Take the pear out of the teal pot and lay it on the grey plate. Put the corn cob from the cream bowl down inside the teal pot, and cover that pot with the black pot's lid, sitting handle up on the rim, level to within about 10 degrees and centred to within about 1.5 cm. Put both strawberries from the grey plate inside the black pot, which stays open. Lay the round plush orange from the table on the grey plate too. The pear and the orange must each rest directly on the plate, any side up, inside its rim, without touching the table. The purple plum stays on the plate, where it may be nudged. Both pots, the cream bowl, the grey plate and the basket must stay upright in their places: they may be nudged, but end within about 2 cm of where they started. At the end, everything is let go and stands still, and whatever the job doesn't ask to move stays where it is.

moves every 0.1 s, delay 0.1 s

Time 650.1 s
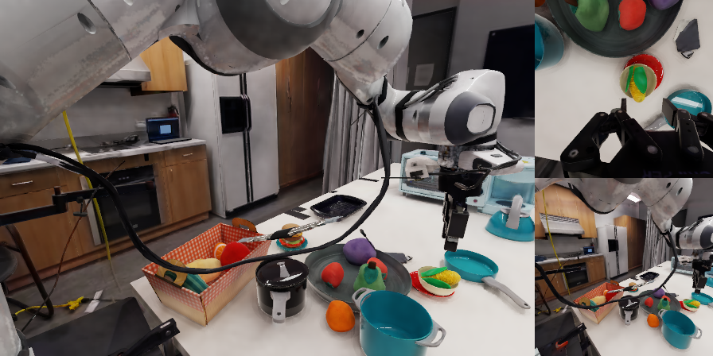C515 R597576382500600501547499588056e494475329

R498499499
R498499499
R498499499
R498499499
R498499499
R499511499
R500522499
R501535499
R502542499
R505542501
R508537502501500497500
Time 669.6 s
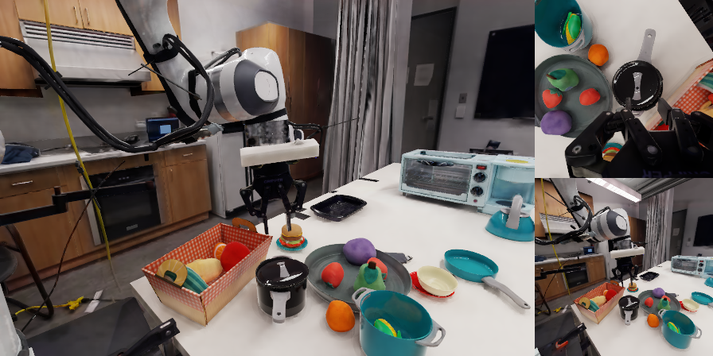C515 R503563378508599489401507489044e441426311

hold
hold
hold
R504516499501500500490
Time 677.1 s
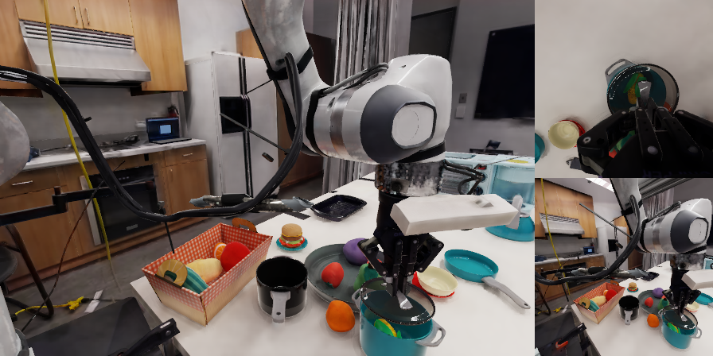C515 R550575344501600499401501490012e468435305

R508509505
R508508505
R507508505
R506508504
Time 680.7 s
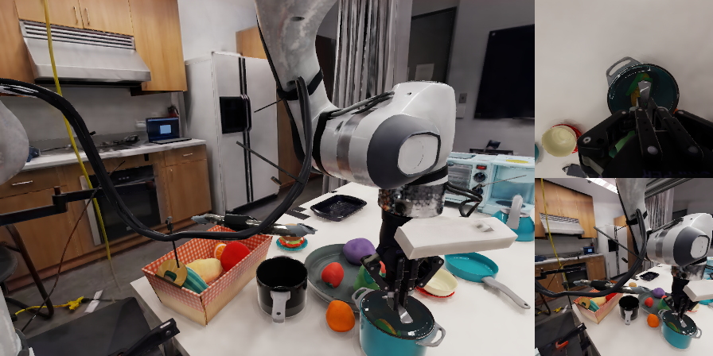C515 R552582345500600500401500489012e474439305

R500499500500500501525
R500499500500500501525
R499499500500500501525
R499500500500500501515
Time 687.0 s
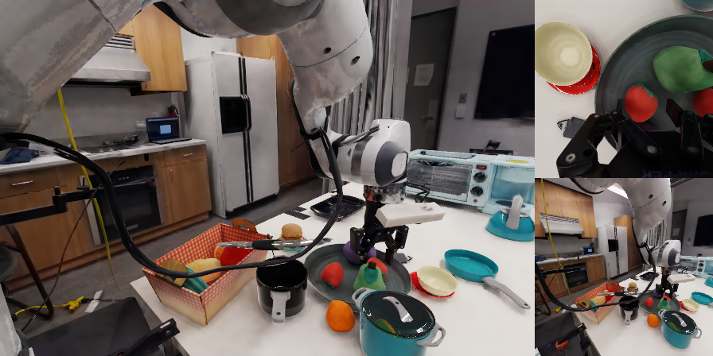C515 R563597394498600498402497479067e491467328

R504505505
R504502504
R503501504
R503501504
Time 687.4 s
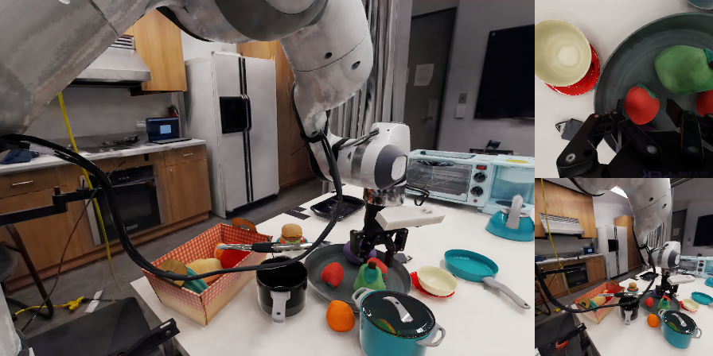C515 R563599394498600498402497479067e491468328

R503501504
R502501503
hold
hold
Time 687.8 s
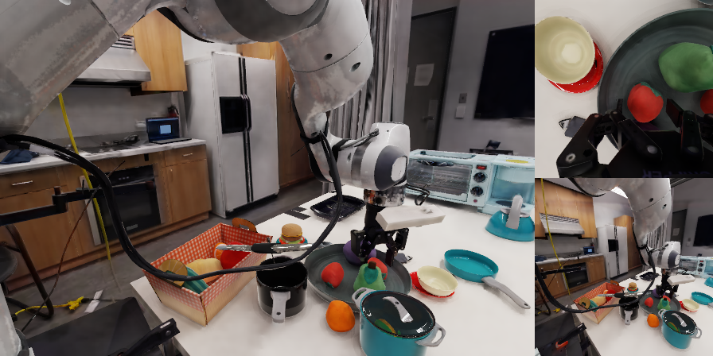C515 R564599396499600500402499479067e491468328

hold
R498500499
R498500498
R498499498
R499499498
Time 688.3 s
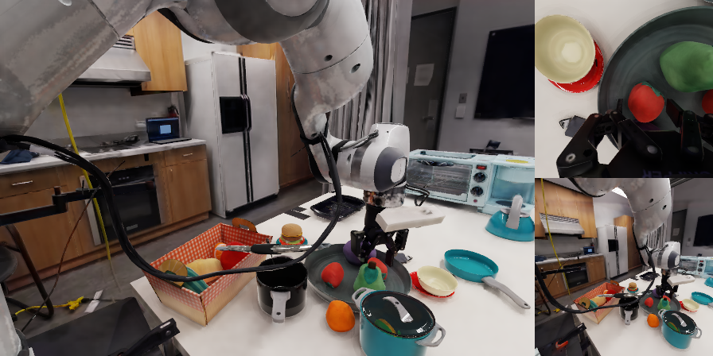C515 R564599396500600500402500479067e491468328

R499498499
R499498499
R499498499
R499498499499500500460
R499498499499500500460
R499497499499500500460
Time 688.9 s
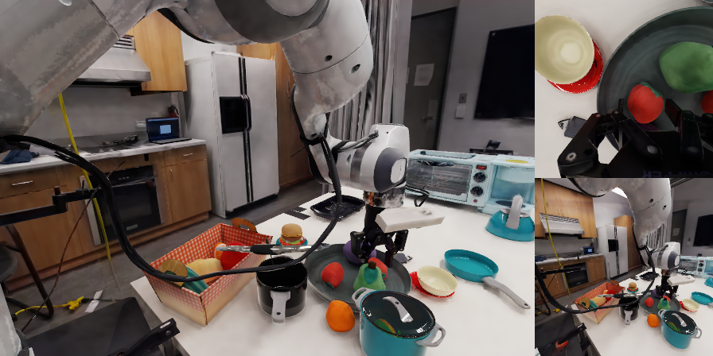C515 R564599396500600500402500479058e491468328

R499497499500500500460
R499498499500500500460
R499498499500500500460
R499499499500500500460
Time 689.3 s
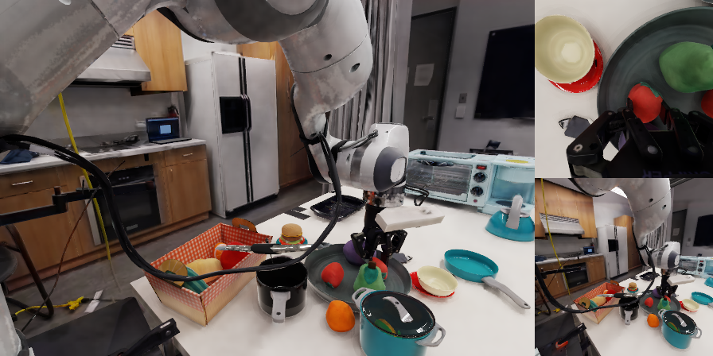C515 R564599396500600500402500479040e491468328

R500499499500500500460
hold
hold
R500483500
R500465501
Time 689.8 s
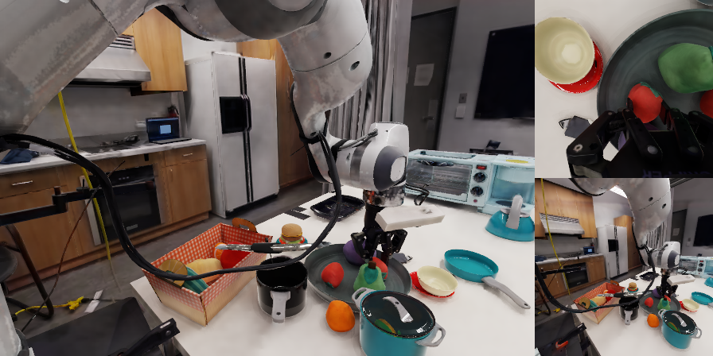C515 R564598395500600500402500479040e491467328

R497449500500506501490
R491439497499513502490
R478441494500520503490
R466446493501524504490
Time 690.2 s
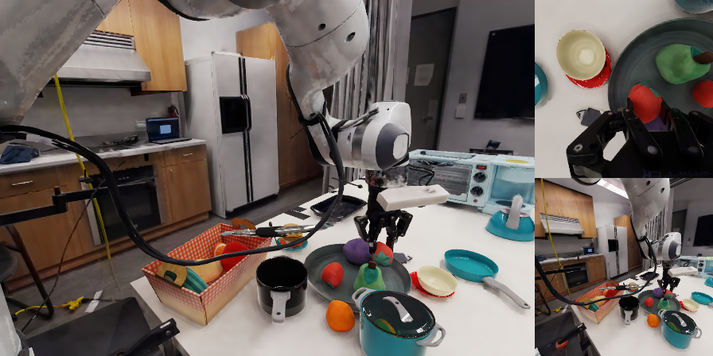C515 R566586395503600500401503486040e487460327

R454457489501527504490
R447464486500528504490
R444472484500527504490
R444476483500526503490
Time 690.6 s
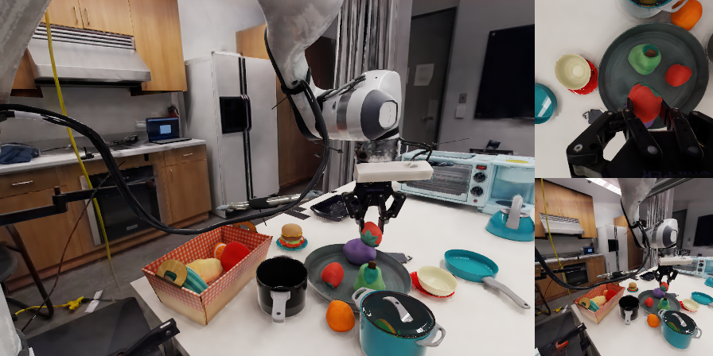C515 R556572393502600500401502512040e478449324

R456483486501520502490
R458486487501520501490
R457488488502522501490
R464491491502518501490
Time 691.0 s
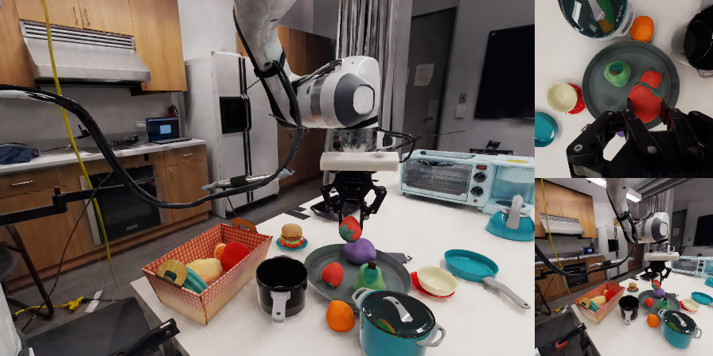C515 R543567388500600498406501534040e469440321

R461491491503519501490
R458490491503521500490
R464491493503518500490
R461491492502519500490
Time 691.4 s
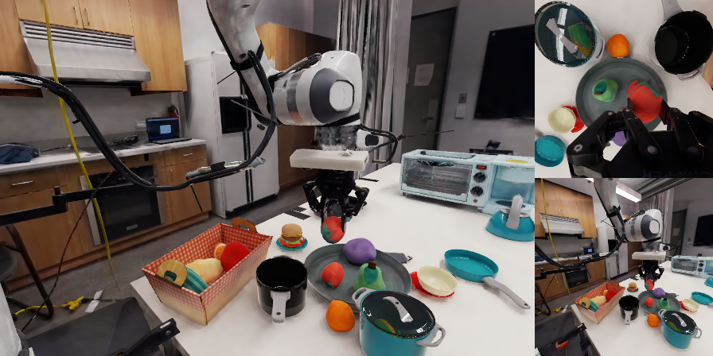C515 R532565384500600498415501552040e461434318

R458492491502521500490
R465493494502518501490
R462495493503519500490
R459496492503520500490
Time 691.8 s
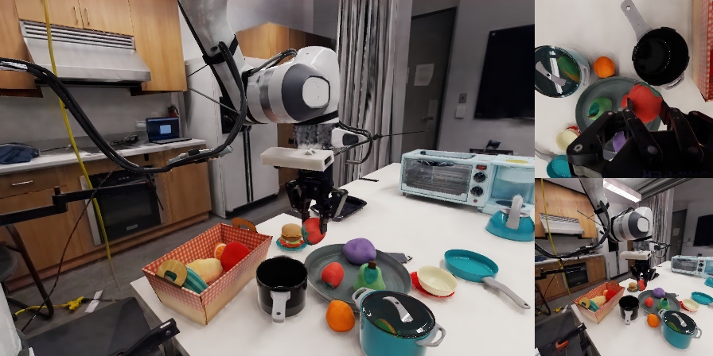C515 R521564381500600498427502568040e453430315

R465497494503517500490
R464501494502518500490
R466503495502518500490
R467505496502518501490
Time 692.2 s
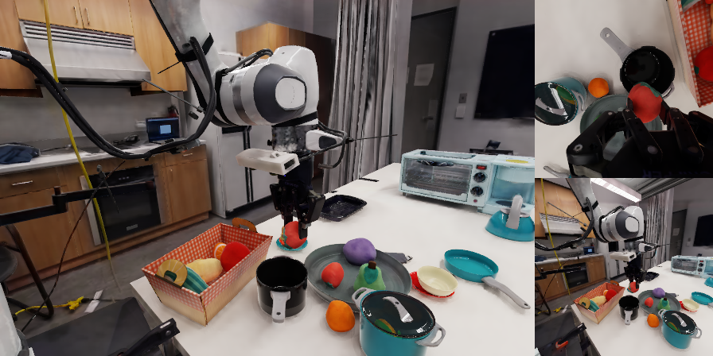C515 R511565377500600498440502580040e446427312

R476503499503512501490
R484506502503510501490
R490509505503508500490
R492511506502508501490
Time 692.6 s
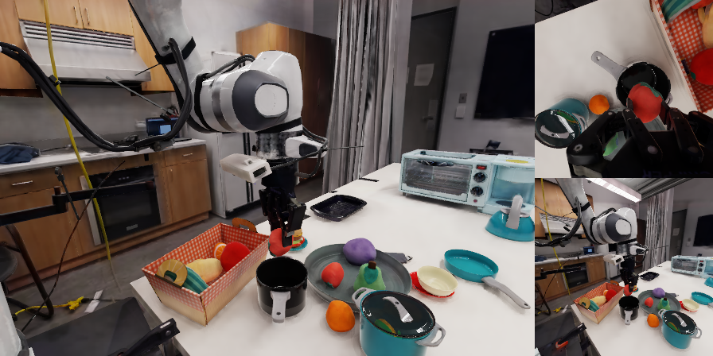C515 R504567374500600498452502588040e442426310

R493512507502506501490
R494512509502505501490
R496512510502504501490
R496513510501504501490
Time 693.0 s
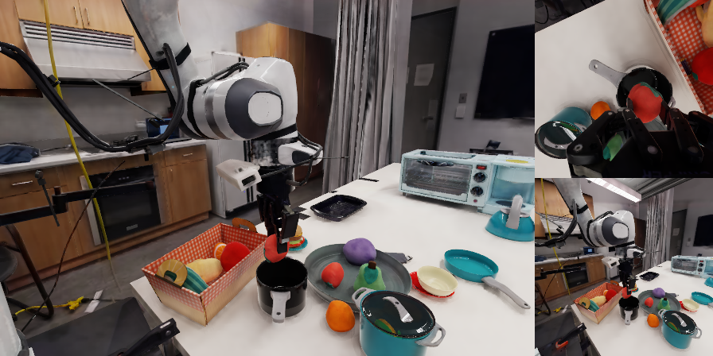C515 R502570373501600499458501591040e442426310

R497513510501504501490
R498513511501503501490
R500510511
R501507510
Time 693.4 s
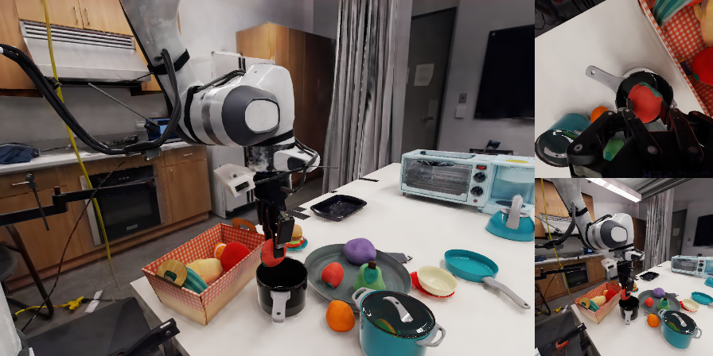C515 R501572373500600499462501592040e443426311

R502505510
R502504510
R502504510
R502504510
R502504510
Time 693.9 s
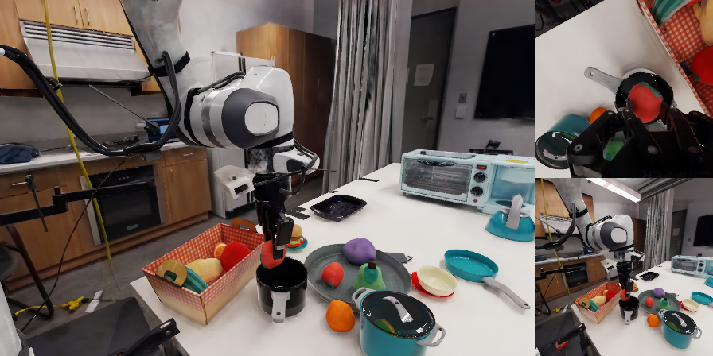C515 R501573373500600500462501593040e444427312

R502503509
R503502506
R503501503
hold
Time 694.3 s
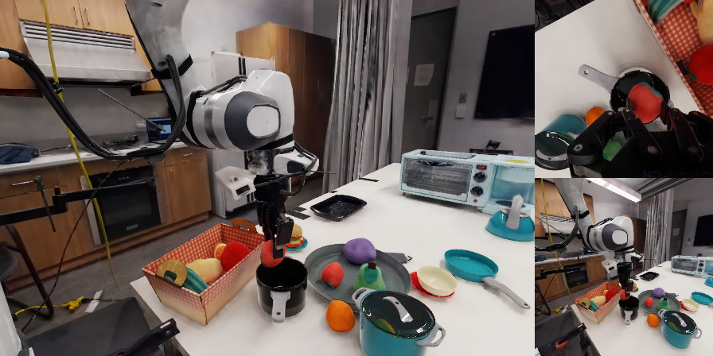C515 R501574376500600500462500592040e445427313

hold
R500499498
R500499497
R500499497
R500499498
R499499498
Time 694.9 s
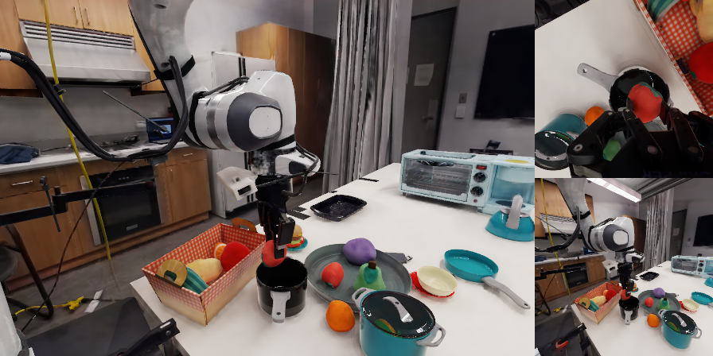C515 R501574376500600500462500593040e446428313

R499499498
R499499499
R499499498
R500510500
R502521501
R502532501
R502540502
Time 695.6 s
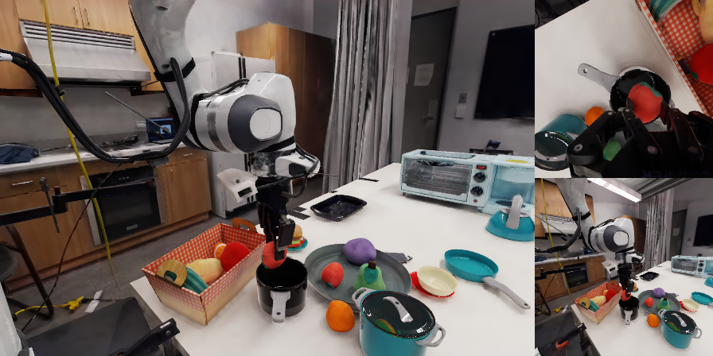C515 R501576376500600500461500592040e447428314

R503533502
R503531502
R504527502
R505525503
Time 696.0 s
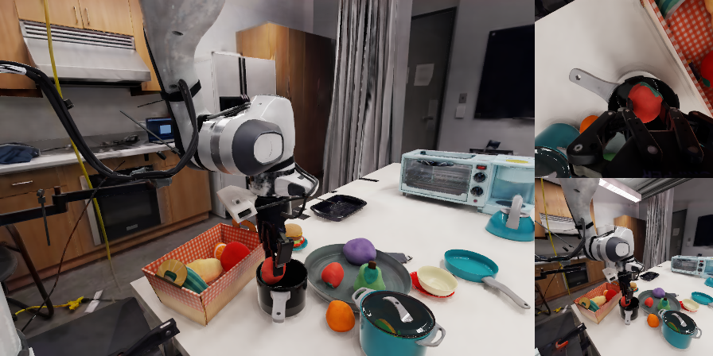C515 R500585375499600499461500592040e454431318

R504519503
R504518504
R504516504
R504515504
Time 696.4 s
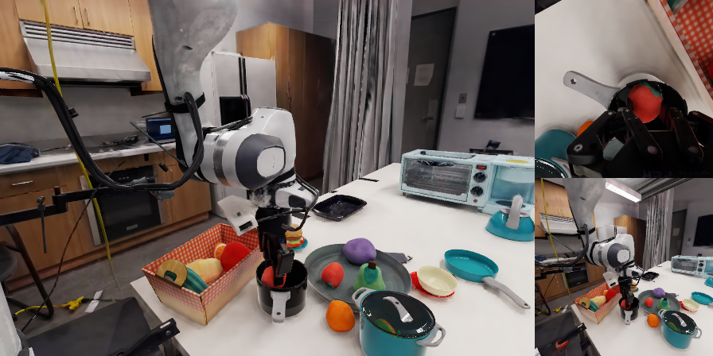C515 R500590375499600500461500592040e458434320

R503515504
R503515504
R503515504
R504514503
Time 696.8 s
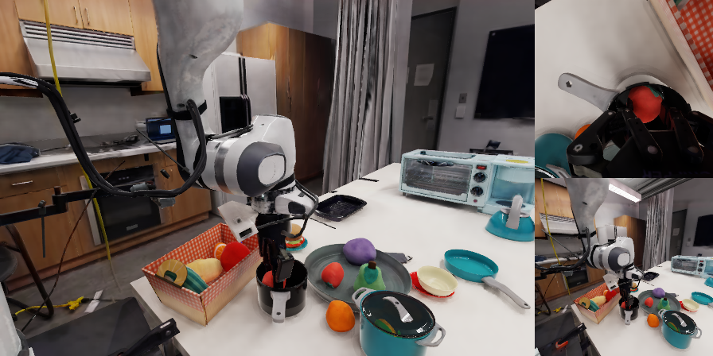C515 R500593375499600500462500592040e460435322

R504511503
R504508503
R504506503
R504505504
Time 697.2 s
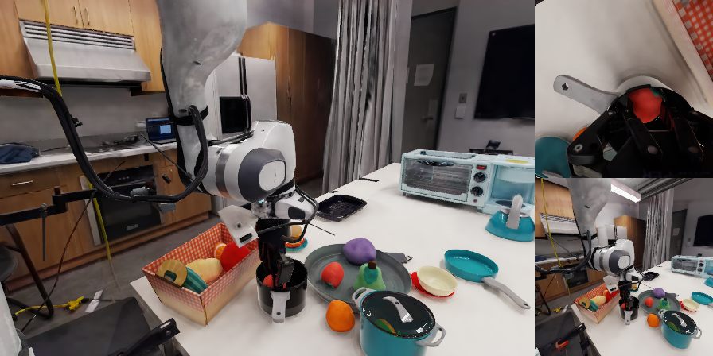C515 R500595375499600500462500592040e461436323

R503504503
R502503502
R501502501
hold
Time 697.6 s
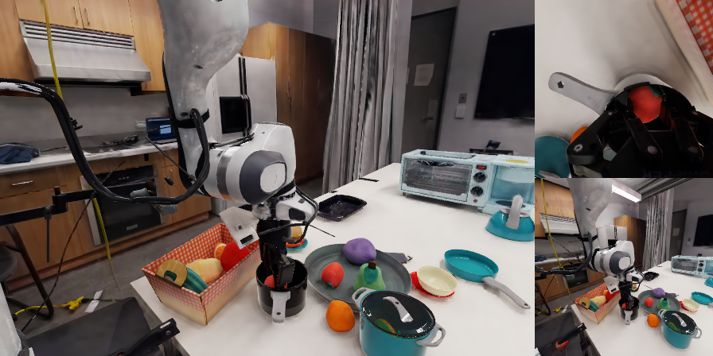C515 R501596376500600500462500592040e461437325

hold
hold
R500499499500500500515
R500499499500500500515
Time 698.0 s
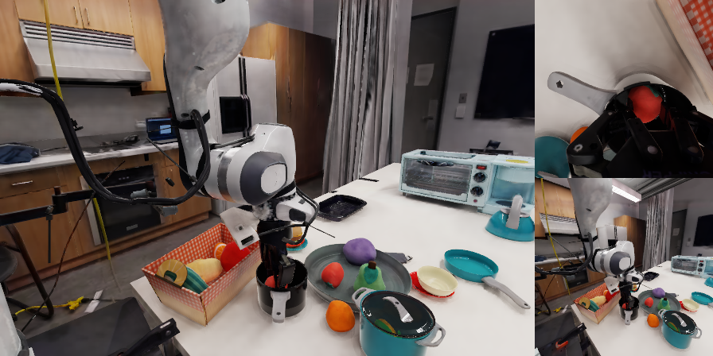C515 R501596376500600500462500592040e462438325

R500499499500500500515
R500499499500500500509
hold
hold
